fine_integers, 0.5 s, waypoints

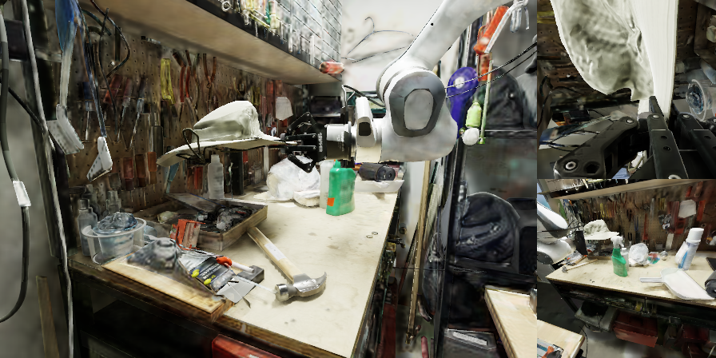R 599 -73 228, 97 23 -3, -6 10 -99, 8. Camera 318 494 268, 46 -87 -18, -89 -46 -1
59949,-7268,22801,-12688,11157,-9386,842

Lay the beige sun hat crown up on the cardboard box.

63867,-4504,16704,-12694,11173,-9521,41
